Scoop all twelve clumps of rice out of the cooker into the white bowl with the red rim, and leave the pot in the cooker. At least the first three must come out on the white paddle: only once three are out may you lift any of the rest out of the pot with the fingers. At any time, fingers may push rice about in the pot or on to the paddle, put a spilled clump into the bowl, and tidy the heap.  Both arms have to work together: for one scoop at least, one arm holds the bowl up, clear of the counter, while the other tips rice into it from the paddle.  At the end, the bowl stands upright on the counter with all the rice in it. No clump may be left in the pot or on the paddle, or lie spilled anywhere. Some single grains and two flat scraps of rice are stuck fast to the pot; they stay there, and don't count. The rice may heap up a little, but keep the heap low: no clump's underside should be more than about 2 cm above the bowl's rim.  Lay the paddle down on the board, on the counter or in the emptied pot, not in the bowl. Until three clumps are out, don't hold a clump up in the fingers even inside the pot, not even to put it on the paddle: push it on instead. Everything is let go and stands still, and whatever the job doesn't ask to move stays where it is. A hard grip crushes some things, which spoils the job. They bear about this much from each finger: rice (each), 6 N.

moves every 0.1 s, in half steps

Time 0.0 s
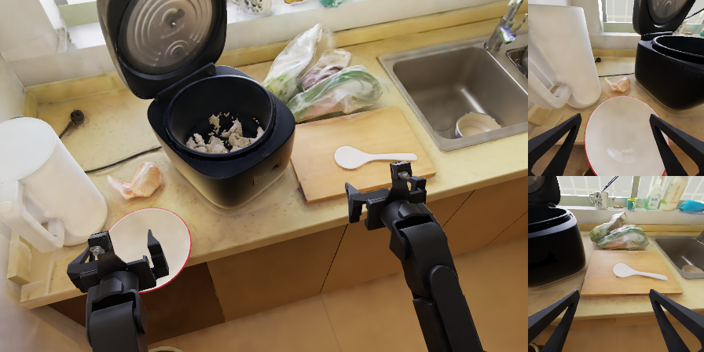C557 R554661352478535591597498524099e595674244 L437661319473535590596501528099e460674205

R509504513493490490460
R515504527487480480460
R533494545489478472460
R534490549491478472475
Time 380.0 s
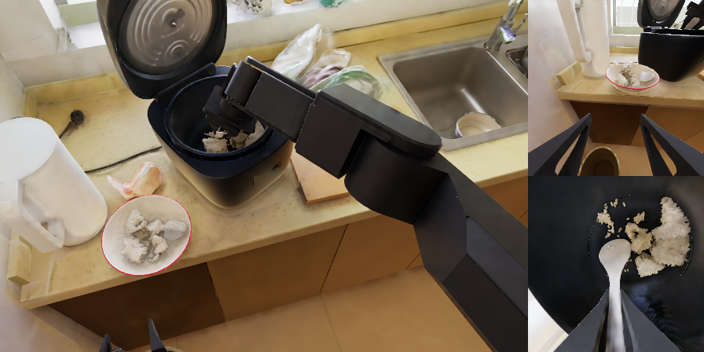C557 R477660380463592513588539474015e547599325 L444675284467524591594500534070e482664166

R497494489494492500490
R495494488494492500490
R495494490494490500490
R492492491491490502490
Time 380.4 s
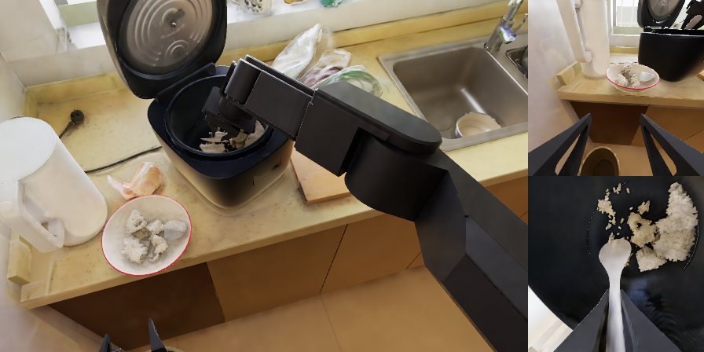C557 R476660378462592505590538478015e546597325 L444675284467524591594500534070e482664166

R495494496496494501490
R498496501
hold
hold
R493490490517500490490
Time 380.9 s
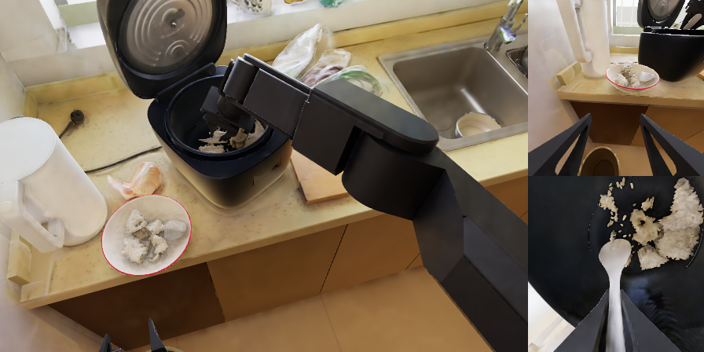C557 R475659378461592503590538479015e545596325 L444675284467524591594500534070e482664166

R483482479535502481490
R469470456529484486490
R477474450515478490490
R502482463503480490490
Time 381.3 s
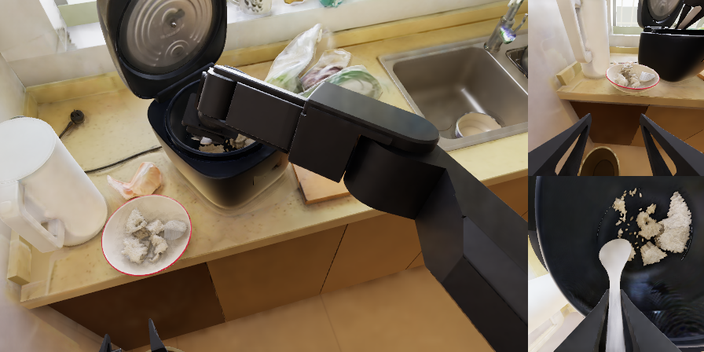C557 R471654370472594518595530490015e546595325 L444675284467524591594500534070e482664166

R516484473492480493490
R524476488487484494490
R523472492483484495490
R520478495477486493490
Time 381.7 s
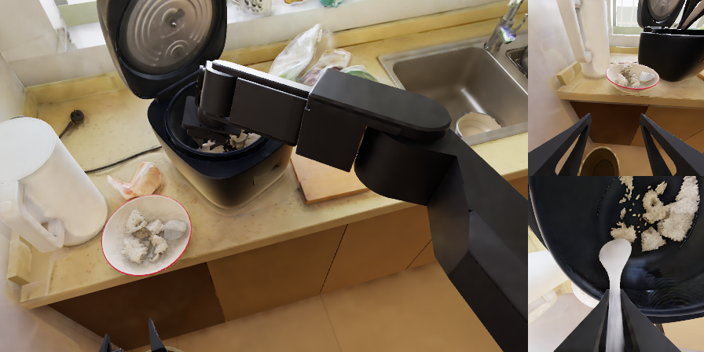C557 R472651365474596505597526500015e547590326 L444675284467524591594500534070e482664166

R522484502472488490490
R519492514485498494490
R503496511
hold
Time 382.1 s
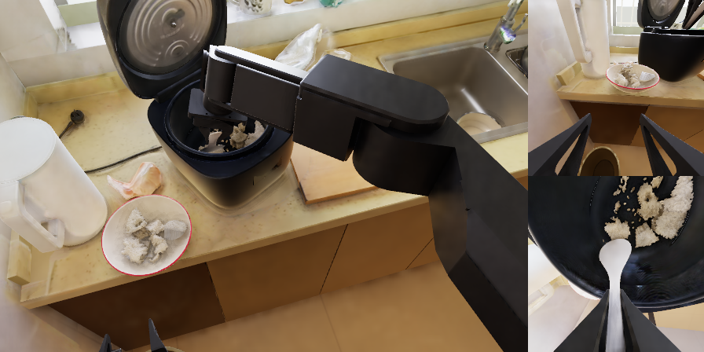C557 R476649366478597493598522502015e544585325 L444675284467524591594500534070e482664166

R499500496
R499500496
hold
hold
R506502500495498503490
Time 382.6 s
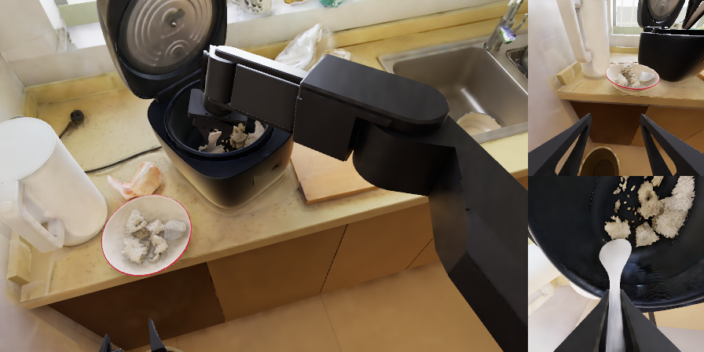C557 R475649365478597492597523502015e544585326 L444675284467524591594500534070e482664166

R513504499490496505490
R519508506490498507490
R523508513493502504490
R522512511491502502490
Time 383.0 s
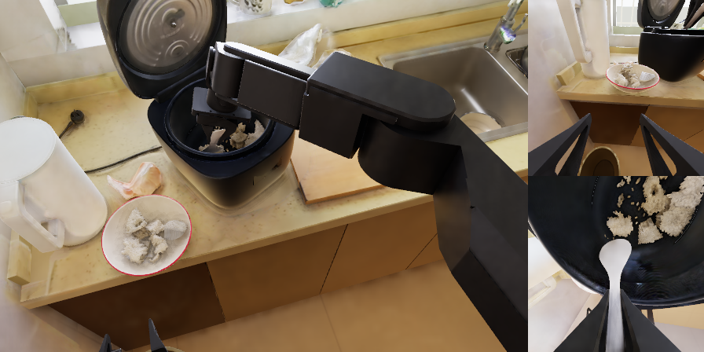C557 R476648365474596486596527504015e546585326 L444675284467524591594500534070e482664166

R517516505487500501490
R516522509488500497490
R514528510491502495490
R503526503493502496490
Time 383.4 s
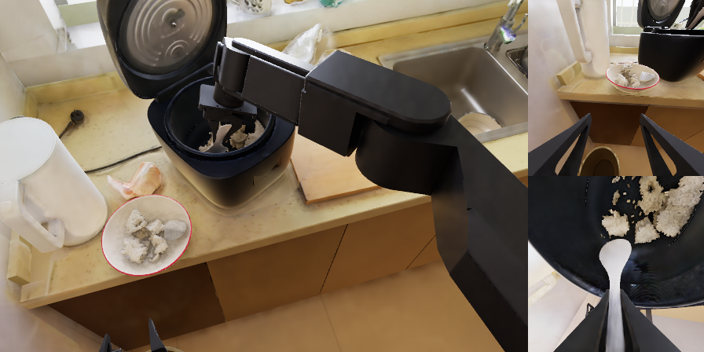C557 R478649367474594480596527503015e544585326 L444675284467524591594500534070e482664166

R499528498495500496490
R502530499
R504530499
R504530499
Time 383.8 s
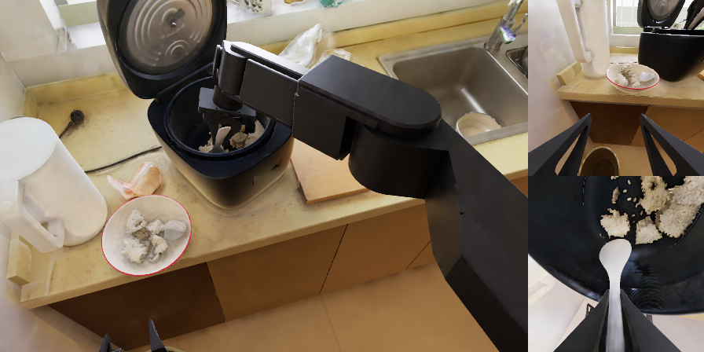C557 R478651367474594478596527503015e542586325 L444675284467524591594500534070e482664166

R502530501
R500528500
R501528502501502498490
R501528504504502499490
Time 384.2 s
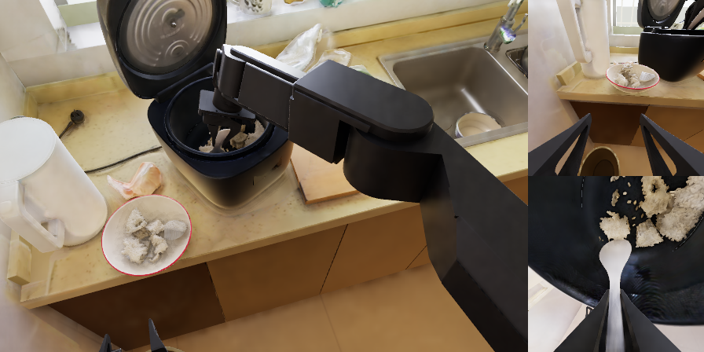C557 R478654368474594480596527503015e540588324 L444675284467524591594500534070e482664166

R503526505508502500490
R501524504508500502490
R501518502508498502490
R508518509508502500490
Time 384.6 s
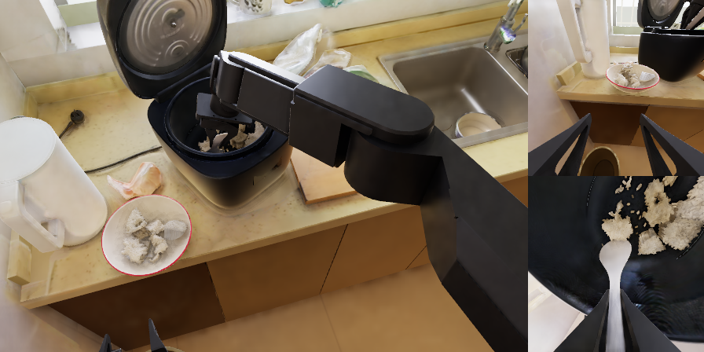C557 R476656370473595487596528505015e541589324 L444675284467524591594500534070e482664166

R508520507511502497490
R505522504513500498490
R502520501511498497490
R503520505509498496490
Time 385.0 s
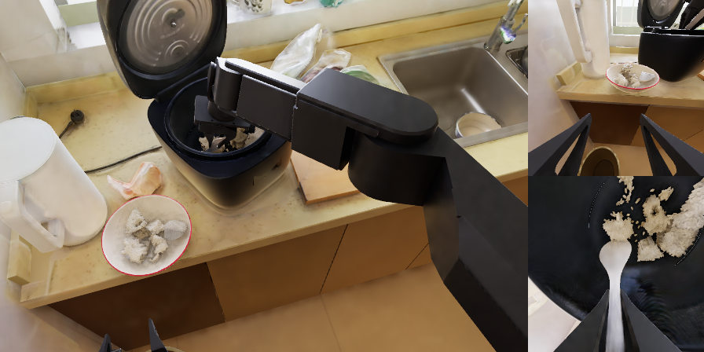C557 R475657371474597496596526508015e542590325 L444675284467524591594500534070e482664166

R503516511506498493490
R501516511504498493490
R500516508504500495490
R500514508504498495490
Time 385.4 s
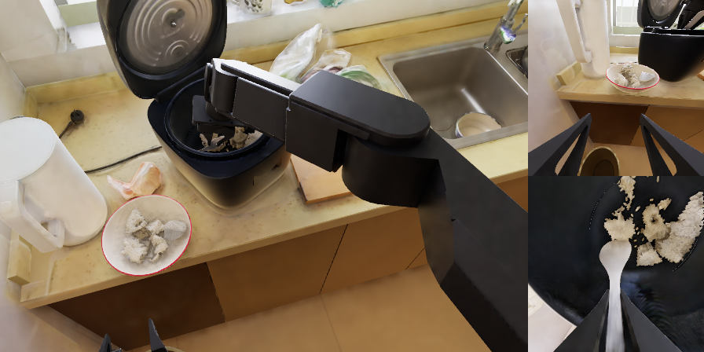C557 R475658373476597499597524510015e540590324 L444675284467524591594500534070e482664166

R502516513506498495490
R502514509
R504512501
R504512499
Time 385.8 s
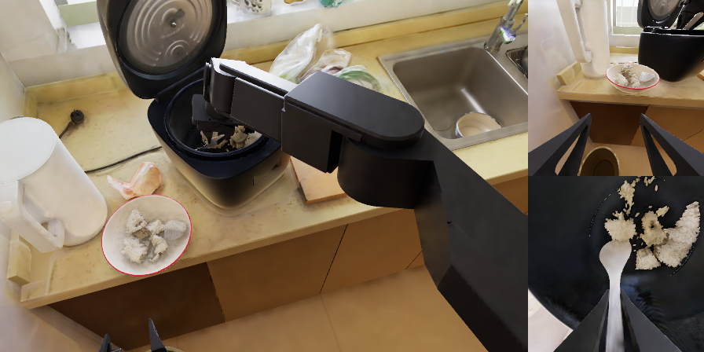C557 R474659374477597501597523511015e538590323 L444675284467524591594500534070e482664166

R504512499
R504512499
R504512499
R502512499
R502510499
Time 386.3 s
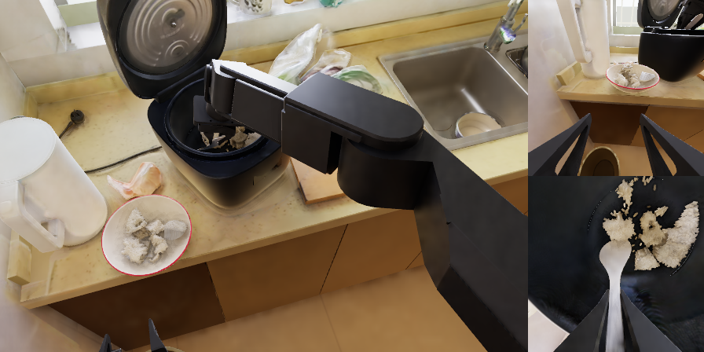C557 R475660374478597501597522511015e538590323 L444675284467524591594500534070e482664166

R501506498
hold
hold
hold
R500506500506496502490
